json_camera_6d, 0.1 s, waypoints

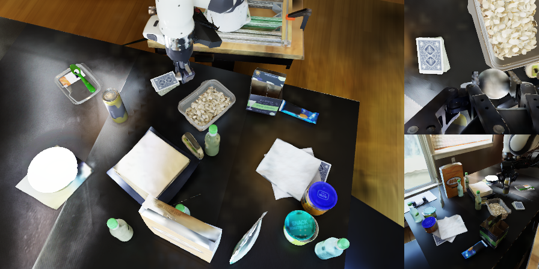R -63 -186 986, 0 41 91, 46 81 -36, 39. Camera 1001, 0 -45 -89
{"arm": {"position": [-0.063, -0.186, 0.986], "rotation": [0.889, -0.418, 0.188, 0.459, 0.813, -0.359], "gripper": 0.039}}

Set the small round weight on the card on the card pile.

{"arm": {"position": [-0.085, -0.217, 1.009], "rotation": [0.880, -0.427, 0.208, 0.475, 0.790, -0.388], "gripper": 0.001}}
